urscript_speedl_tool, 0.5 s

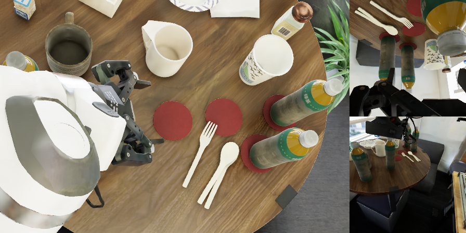R 117 625 156, 71 68 18, -24 -1 97, 89. Camera 848, 23 95 23, 97 -24 0

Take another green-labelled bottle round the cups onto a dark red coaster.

speedl(in_tool([0.137, 0.019, -0.086, -0.21, -0.06, -0.20]), a=5)
rq_move(0)
